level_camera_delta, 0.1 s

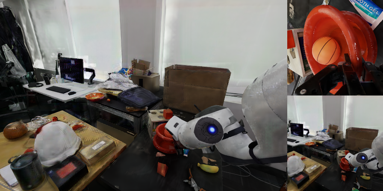R 161 443 508, -2 71 70, 2 70 -71, 16. Camera 564, 0 36 93, 100 -1 0

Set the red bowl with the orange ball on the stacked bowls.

R495514507496500500501
